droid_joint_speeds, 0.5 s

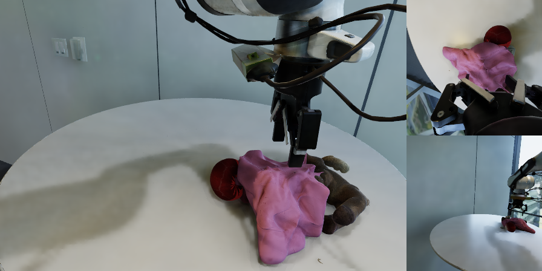R joints -23 -7 -17 -124 -3 119 26, 391 -339 114, 0 0 -100, 90 43 0, 87. Camera -64 -363 352, 84 33 -44, 38 -92 3

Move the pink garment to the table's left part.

[-0.01, 0.07, 0.00, -0.08, 0.02, 0.15, -0.02, 0.00]
